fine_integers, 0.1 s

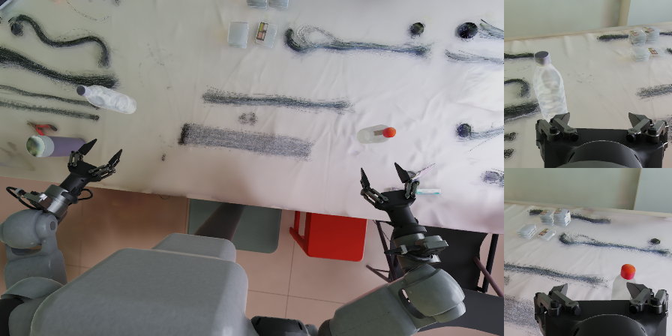R 311 -468 261, 78 22 -59, 26 -97 -1, 89. L 290 329 223, 78 -23 -59, -26 -97 3, 89. Camera 327 -165 927, -8 6 -99, 10 -99 -7
31076,-46769,26094,-26699,-3491,-13579,8940,29027,32920,22298,26571,-3276,13437,8940

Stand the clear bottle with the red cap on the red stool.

32747,-47582,28257,-27390,-2185,-13681,8940,29027,32920,22298,26571,-3276,13437,8940
